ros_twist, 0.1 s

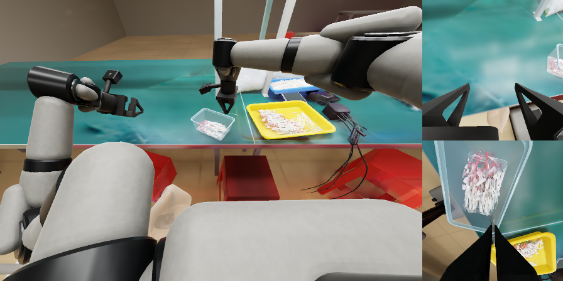R 543 -2 97, 0 -1 -100, 95 -31 0, 5. L 520 381 132, 69 -15 -70, -21 -98 0, 89. Base. Camera 63 63 424, 69 0 -72, -1 -100 -2

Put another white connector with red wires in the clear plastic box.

right_twist: {linear: {x: -0.021, y: 0.200, z: -0.122}, angular: {x: -0.06, y: 0.01, z: 0.00}}
right_gripper: {position: 0.000}
left_twist: {linear: {x: 0.000, y: 0.000, z: 0.000}, angular: {x: 0.00, y: 0.00, z: 0.00}}
left_gripper: {position: 0.089}
cmd_vel: {linear: {x: 0.000, y: 0.000}, angular: {z: 0.00}}
